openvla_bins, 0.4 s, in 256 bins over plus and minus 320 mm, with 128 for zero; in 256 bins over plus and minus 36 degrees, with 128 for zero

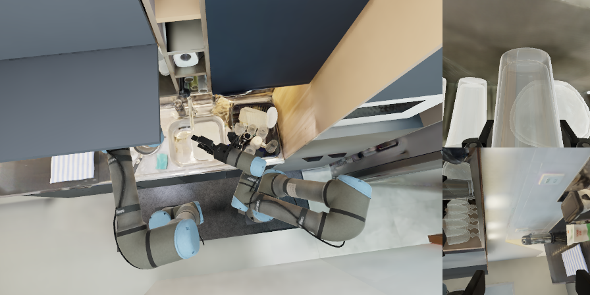R -115 -29 998, -87 -37 33, 20 35 92, 88. L -367 -307 916, -37 -67 64, -91 41 -10, 64. Camera 1572, 0 -25 -97

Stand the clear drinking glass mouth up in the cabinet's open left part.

128 128 128 128 128 128 254 128 128 129 128 128 128 69
